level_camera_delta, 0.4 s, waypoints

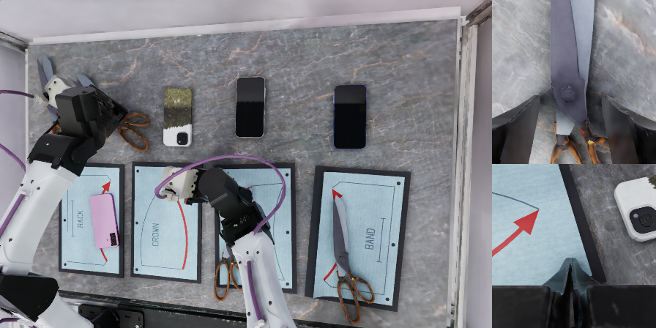R -263 656 -50, -88 40 25, 28 1 96, 0. L -493 662 109, -49 73 48, 71 0 71, 62. Camera 681, -19 98 -3, 98 19 0

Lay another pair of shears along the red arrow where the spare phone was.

R502505499499501498500 L500502498499500501499
